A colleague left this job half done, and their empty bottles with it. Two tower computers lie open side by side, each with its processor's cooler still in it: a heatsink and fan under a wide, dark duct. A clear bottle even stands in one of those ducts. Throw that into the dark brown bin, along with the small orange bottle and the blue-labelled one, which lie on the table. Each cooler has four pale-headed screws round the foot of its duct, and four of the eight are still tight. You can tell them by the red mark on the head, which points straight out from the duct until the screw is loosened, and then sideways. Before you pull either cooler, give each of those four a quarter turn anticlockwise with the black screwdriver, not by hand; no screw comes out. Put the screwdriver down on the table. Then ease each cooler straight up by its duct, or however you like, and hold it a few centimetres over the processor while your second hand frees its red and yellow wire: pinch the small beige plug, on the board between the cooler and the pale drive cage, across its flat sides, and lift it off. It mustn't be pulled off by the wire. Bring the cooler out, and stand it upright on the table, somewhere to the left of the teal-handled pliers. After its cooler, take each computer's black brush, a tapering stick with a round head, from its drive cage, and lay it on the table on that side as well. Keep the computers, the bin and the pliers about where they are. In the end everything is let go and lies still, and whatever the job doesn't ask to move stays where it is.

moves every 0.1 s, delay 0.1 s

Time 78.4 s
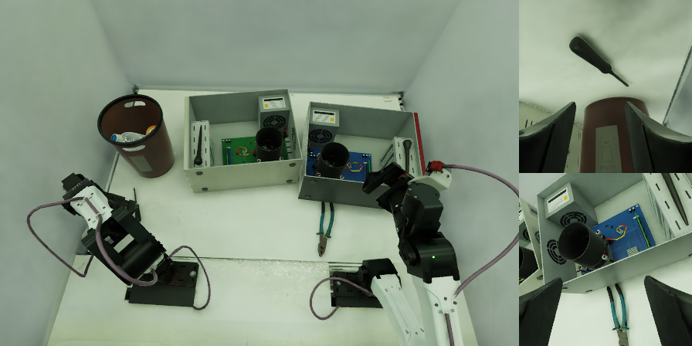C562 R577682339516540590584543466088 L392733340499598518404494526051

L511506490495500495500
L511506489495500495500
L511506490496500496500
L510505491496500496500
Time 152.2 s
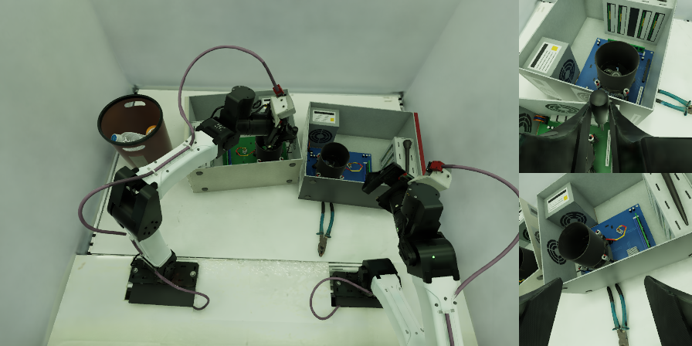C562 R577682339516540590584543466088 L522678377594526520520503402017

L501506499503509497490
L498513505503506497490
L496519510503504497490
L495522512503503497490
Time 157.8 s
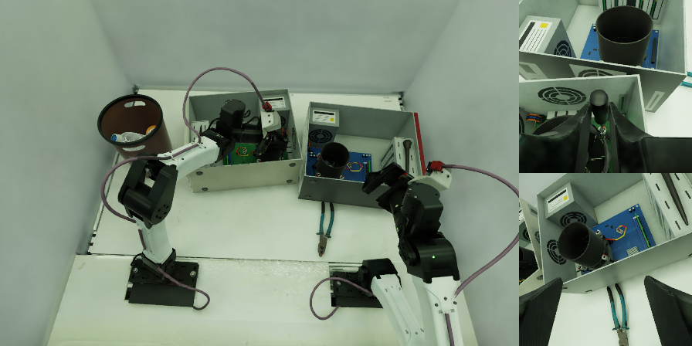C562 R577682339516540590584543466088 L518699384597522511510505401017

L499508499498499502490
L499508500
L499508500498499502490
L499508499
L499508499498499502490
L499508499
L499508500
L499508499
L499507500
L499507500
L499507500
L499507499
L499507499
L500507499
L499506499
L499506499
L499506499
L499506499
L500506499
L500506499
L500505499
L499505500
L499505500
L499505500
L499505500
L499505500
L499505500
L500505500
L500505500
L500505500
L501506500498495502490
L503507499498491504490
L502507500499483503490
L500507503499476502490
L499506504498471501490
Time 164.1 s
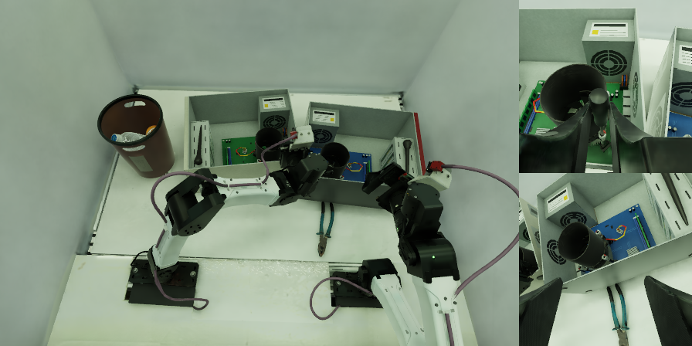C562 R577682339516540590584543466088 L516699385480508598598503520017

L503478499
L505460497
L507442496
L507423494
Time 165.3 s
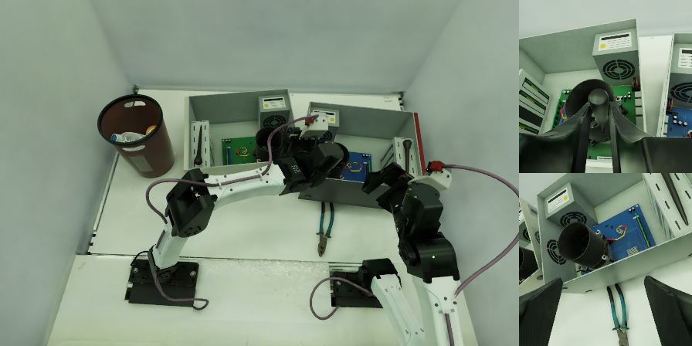C562 R577682339516540590584543466088 L518686383479512597596522518017

L504458499507500482490
L503462499506500484490
L500472499505500488490
L499481500503500492490
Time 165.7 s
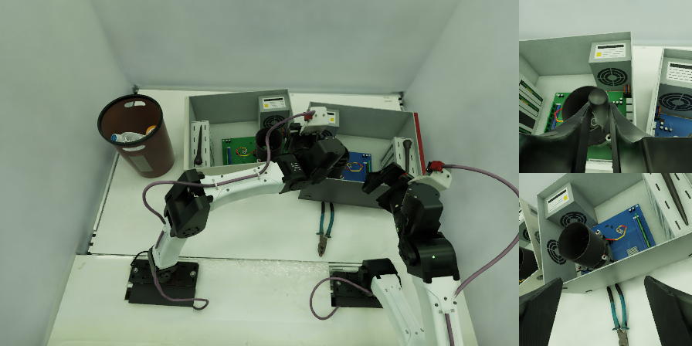C562 R577682339516540590584543466088 L519678383480510597598512519017

L500493501502500496490
L502501501
L502506501
L501507501
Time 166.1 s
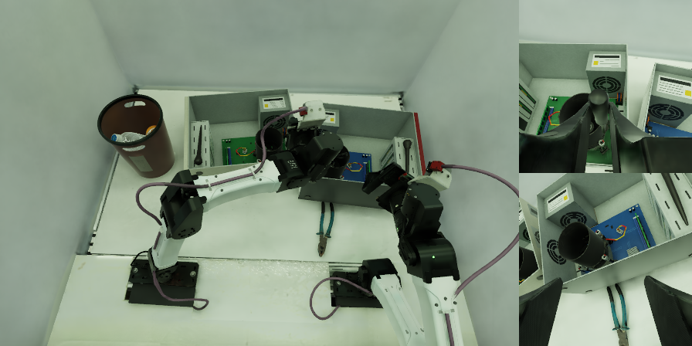C562 R577682339516540590584543466088 L519673383480508598598503520017

L501507501499501503490
L501508500499501503490
L500508500498500503490
L500508500498500504490
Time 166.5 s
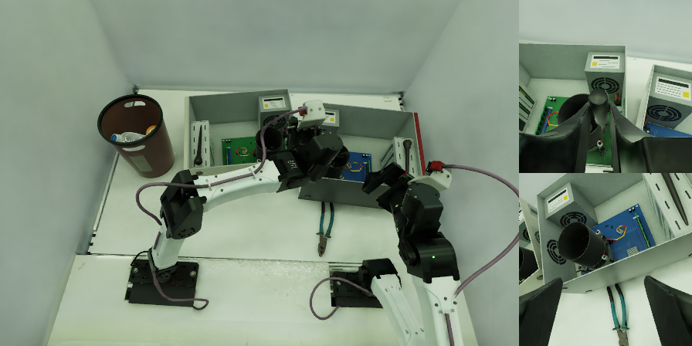C562 R577682339516540590584543466088 L519673383480508598598502520017

L500508500498500504490
L500507500499500503490
L501506500
L501506501
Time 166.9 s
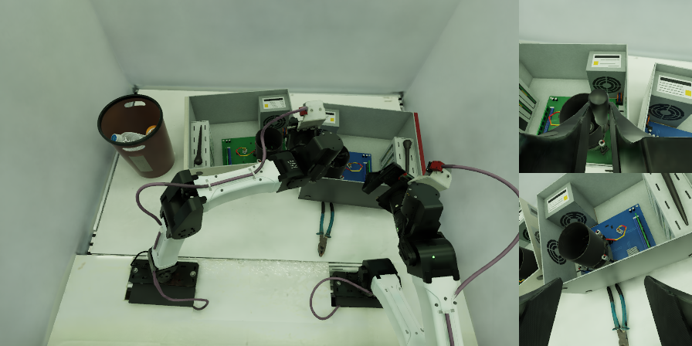C562 R577682339516540590584543466088 L519673383480508598598504520017

R499499504498498499500 L502505500499503502490
R498498508497496497500 L504504499499506502490
R495497517493490494500 L507502497500513502490
R494493525491485492500 L511494496501520499490
R493489532490480490460 L513482494502526496490
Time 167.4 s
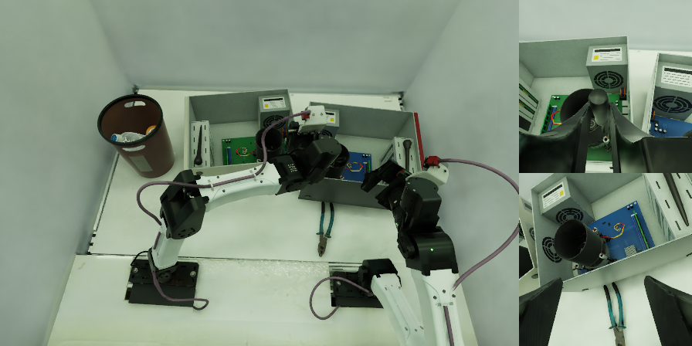C562 R577683342515544588586539466088 L519679383484510598598511515017

R492489535489476489460 L516466493503529492490
R491489535490473489460 L517458493504531490490
R493489534490471489474 L519461493504532491490
R495492531490471489478 L520468492504533493490
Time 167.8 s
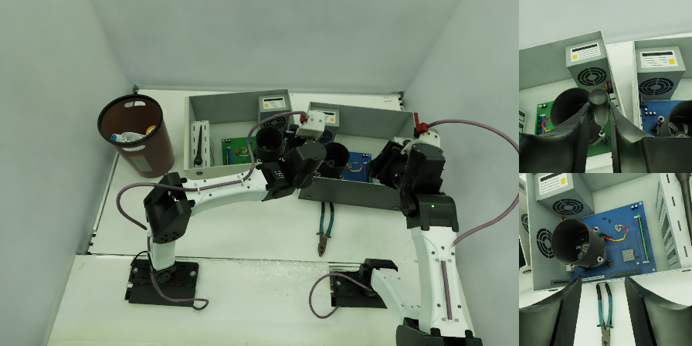C562 R578681353504556583594527477040 L522678380509512599599511490017

R496494529490470489490 L519473494503533494490
R497498528489470489500 L518474494503533494490
R498498526490470490500 L518472493504533494490
R499499527490470490500 L518471491504533493490
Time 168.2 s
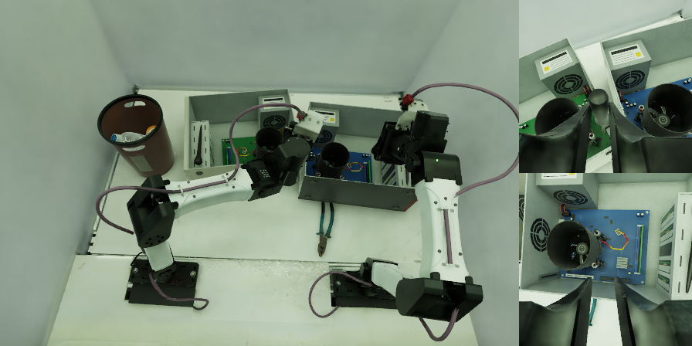C562 R579681366491566574599515498024 L526677378536514592592511463017

R500502525489470491500 L518471489505534493490
R500504523489471492500 L518474489505534493490
R501506520489472492500 L517475488505535493490
R500506511491476494500 L517476488505535492490
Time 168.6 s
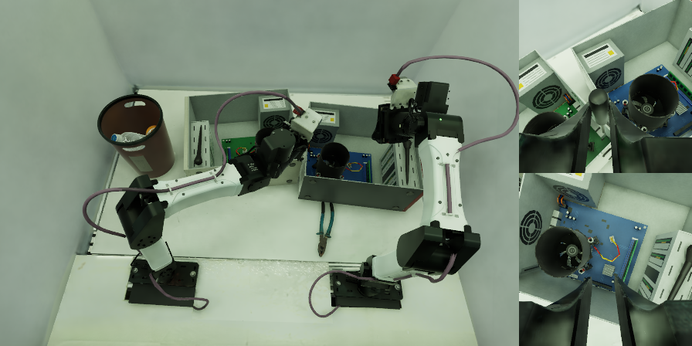C562 R581682378481575564597507522024 L530677377559516579579509439017

R498504504493480496500 L516475486505535492490
R497501495495486499500 L516474485506535491490
R496498492497491500500 L516473483506536491490
R495497492498494502500 L517475481506537491490
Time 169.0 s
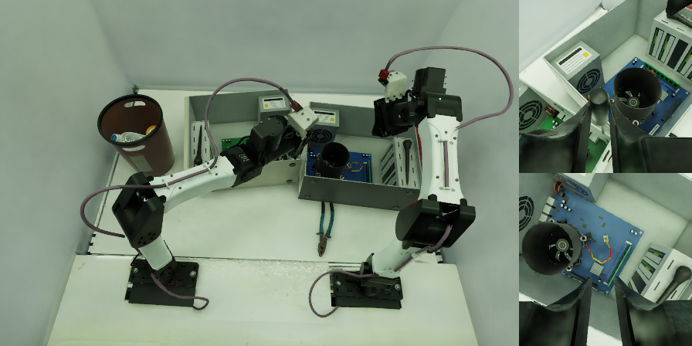C562 R583684382476580555593503537024 L532678377578518560560507421017

R495497493498496502500 L519476480506538491490
R495496494499497503500 L522478479506539491490
R495496495499497503500 L524479479505540492490
R496497496499498502500 L524481479505540492490
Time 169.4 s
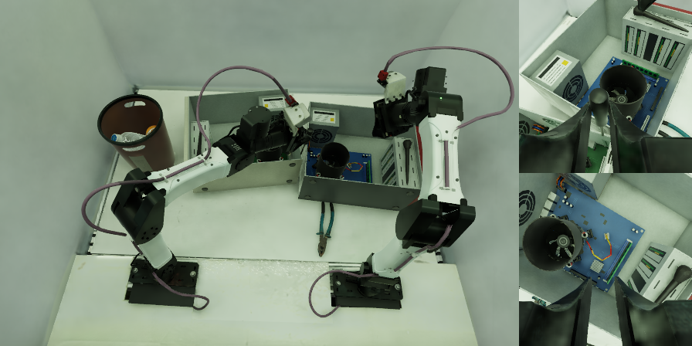C562 R582684381474580554592503539024 L533678377591517538538505408017

R498498497 L522483478505539493490
R499500498 L519491476505534493490
L517499476505530493490
L517510477504523494490
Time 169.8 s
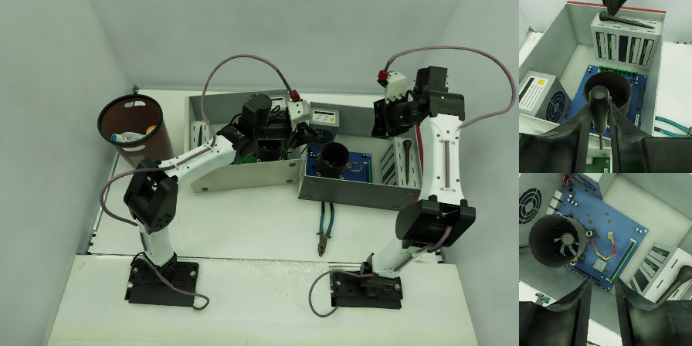C562 R582683380472580553591505541024 L537679376598514513513504401017

L517518480503517495490
L515521483502513496490
L514527484500510498490
L513530485499508499490
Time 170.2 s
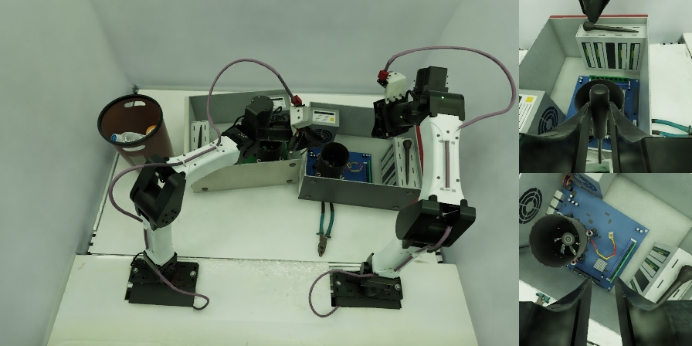C562 R582683380472580553591505541024 L540680374600508503502509400017

L512531486498507500490
L510529487498506501490
L509521488499506500490
L508518488499505500490
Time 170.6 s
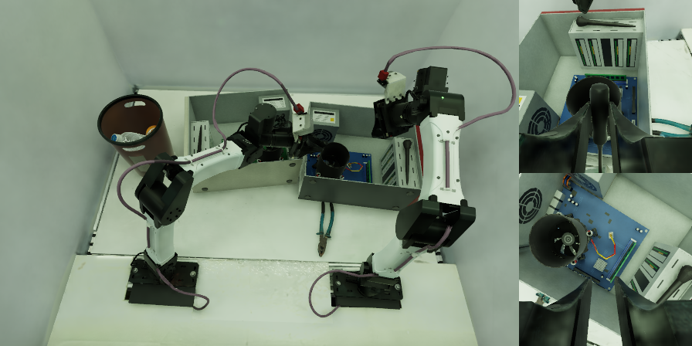C562 R582683380472580553591505541024 L542686372600508501500509400017

L508520489498505500490
L508522488498505501490
L508524489497505501490
L507525489497505502490
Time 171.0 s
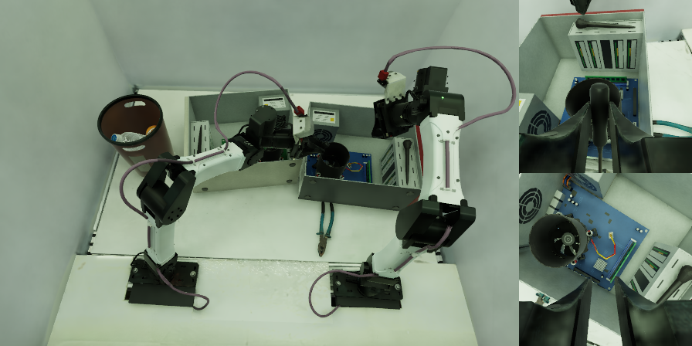C562 R582683380472580553591505541024 L543687372600507500500510401017

L506524489497505502490
L505522489496504503490
L504520489496504502490
L504517490497504502490
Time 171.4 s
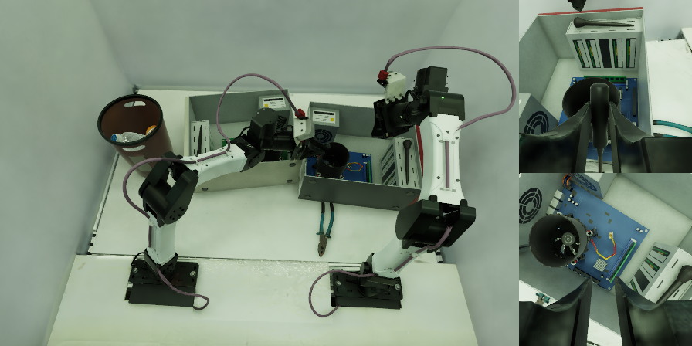C562 R582683380472580553591505541024 L544689372600507500499510401017

L504517490497504502490
L503516491496504503490
L502515491496504503490
L501514492496503503490
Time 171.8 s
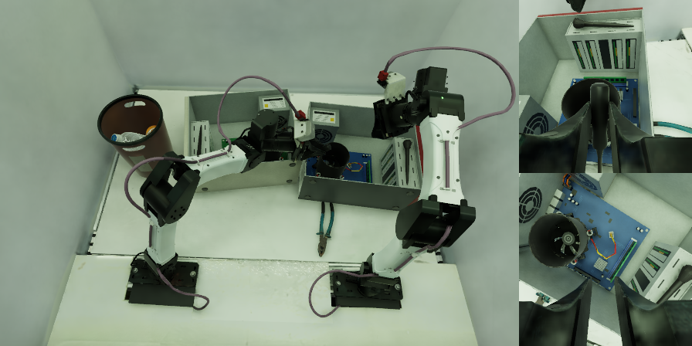C562 R582683380472580553591505541024 L545689371600506499499511401017

L500513492496503503490
L500512493496503503490
L499511494495502503490
L499510495495502503490
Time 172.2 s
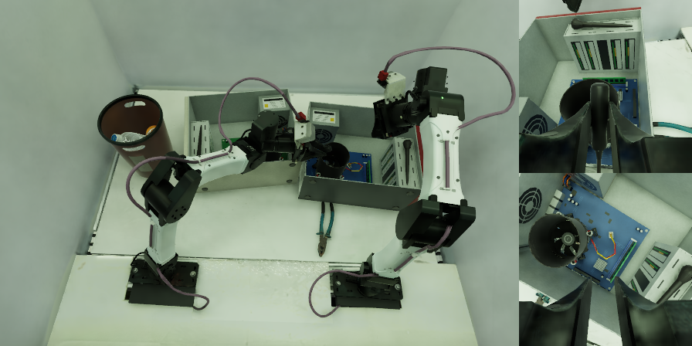C562 R582683380472580553591505541024 L545690371600505498498512401017

L499509495495502503490
L499509495495501503490
L499508495496501503490
L499508495496501503490
L499509495496501503490
L499508496496501503490
L499508495496501503490
L499508495496501503490
L499508496496501503490
L499508495496501503490
L499505497496501503490
L499503498496501503490
L499494500496501503490
L499486502496501503490
L499473502496501503490
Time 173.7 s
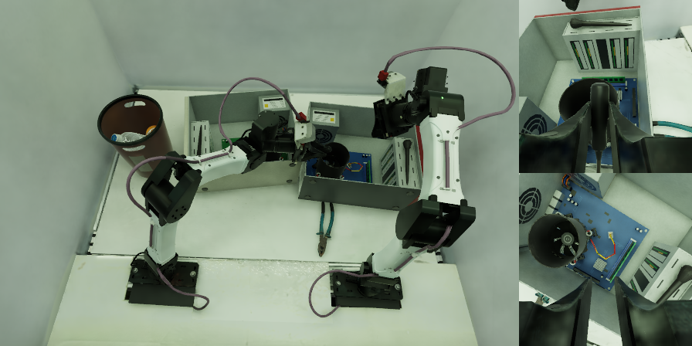C562 R582683380472580553591505541024 L545691371600506498497512401017

L498460501497501502490
L492458492498501503490
L487456483499500504490
L481466473500499506490
